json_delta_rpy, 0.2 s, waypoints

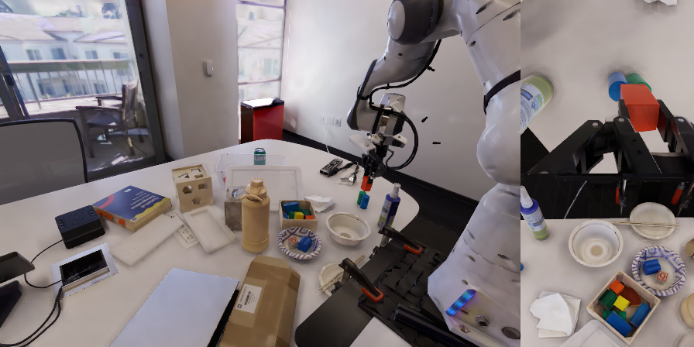R 421 -419 138, 4 4 -100, 86 -51 2, 29. Camera 38 530 647, 65 -59 -48, -66 -75 2

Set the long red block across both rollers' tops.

{"arm": {"position": {"x": 1.3, "y": -3.3, "z": -6.1}, "rotation": {"roll": 1.1, "pitch": 0.2, "yaw": -0.1}, "grip": 0.00}}
